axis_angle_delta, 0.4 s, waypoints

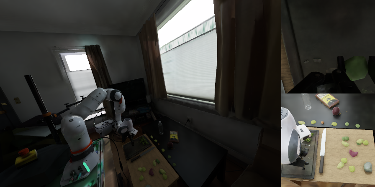R 368 200 102, -4 4 -100, 14 99 3, 30. Camera 255 -620 885, 37 90 -22, 89 -41 -18

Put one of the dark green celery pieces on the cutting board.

position: 2.7 8.7 -2.6; rotation: -0.14 0.05 0.99 9.4; gripper: 0.0
